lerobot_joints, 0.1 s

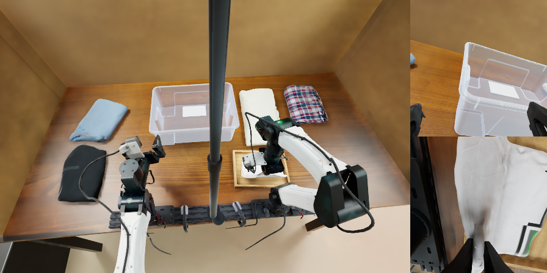R joints 14 64 44 -77 -1 -77, 118 -217 108, -14 -2 -99, 99 -2 -14, 9. L joints 0 2 0 -4 4 -18, 245 238 182, 99 -6 -8, -3 -95 32, 94. Camera -192 36 874, 54 -3 -84, -6 -100 -1
{"right_j1.pos": 14.2, "right_j2.pos": 64.1, "right_j3.pos": 43.7, "right_j4.pos": -77.1, "right_j5.pos": -0.9, "right_j6.pos": -77.4, "right_grip.pos": 9, "left_j1.pos": 0.1, "left_j2.pos": 1.6, "left_j3.pos": 0.5, "left_j4.pos": -3.8, "left_j5.pos": 4.0, "left_j6.pos": -17.5, "left_grip.pos": 100}

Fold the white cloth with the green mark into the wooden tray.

{"right_j1.pos": 15.0, "right_j2.pos": 62.1, "right_j3.pos": 44.5, "right_j4.pos": -77.7, "right_j5.pos": -1.8, "right_j6.pos": -75.7, "right_grip.pos": 0, "left_j1.pos": 0.1, "left_j2.pos": 1.6, "left_j3.pos": 0.5, "left_j4.pos": -3.8, "left_j5.pos": 4.0, "left_j6.pos": -17.5, "left_grip.pos": 100}
